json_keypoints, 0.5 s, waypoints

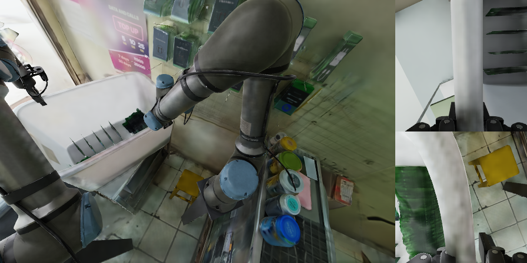R 463 -173 -36, 0 0 -100, -93 -37 0, 26. L 767 414 -30, 0 -1 -100, -93 -37 0, 25. Camera -59 -40 663, 49 -36 -80, -37 -91 19
{"right": {"points": [463.3, -172.6, 83.8, 484.5, -164.2, -36.3, 441.8, -181.4, -36.2]}, "left": {"points": [766.8, 415.0, 90.4, 745.7, 405.6, -29.5, 787.7, 422.5, -29.7]}}

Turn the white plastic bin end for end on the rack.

{"right": {"points": [463.0, -173.7, 98.1, 472.6, -169.4, -21.9, 453.8, -176.7, -22.0]}, "left": {"points": [766.2, 416.2, 103.3, 756.9, 411.3, -16.7, 775.7, 418.9, -16.7]}}
